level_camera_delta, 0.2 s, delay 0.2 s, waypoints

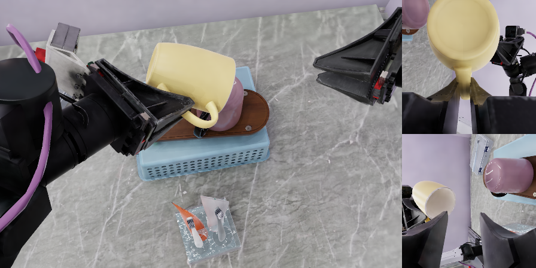R 180 418 278, -78 29 55, 38 92 4, 41. L -28 389 204, 62 37 69, 38 -91 16, 13. Camera 743, 0 92 39, 100 0 0

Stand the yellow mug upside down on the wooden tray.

R529512489513497480539 L479506497517523536487
